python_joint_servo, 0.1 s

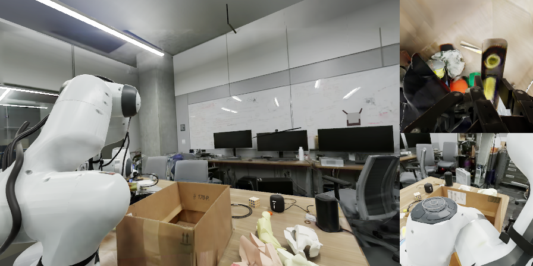R joints 39 28 11 -118 -7 159 0, 414 512 174, 13 22 -97, -85 53 0, 24. Camera -91 -386 538, 82 57 3, 57 -82 -6
arm.servo_j([0.672, 0.488, 0.195, -2.053, -0.127, 2.775, -0.009])
arm.gripper.move(0.024)

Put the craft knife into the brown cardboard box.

arm.servo_j([0.688, 0.342, 0.130, -2.131, -0.105, 2.720, 0.145])
arm.gripper.move(0.000)
